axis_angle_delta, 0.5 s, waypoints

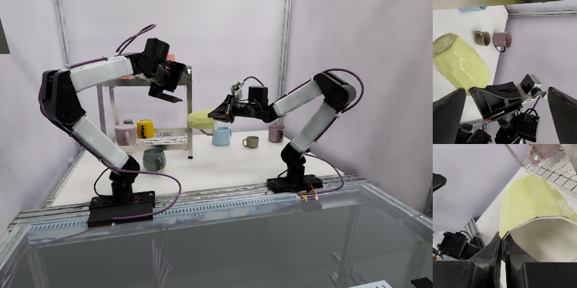R 220 -33 241, 52 85 3, 65 -37 -67, 4. L 221 80 350, 84 -42 -35, 20 -36 91, 90. Camera -824 188 469, 92 -22 -31, -23 -97 0

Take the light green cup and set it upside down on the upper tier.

right position: -0.5 0.5 4.0; rotation: 0.76 -0.65 -0.01 10.8; gripper: 0.0
left position: -0.4 -1.0 -3.5; rotation: -0.33 0.91 0.25 5.4; gripper: 9.1
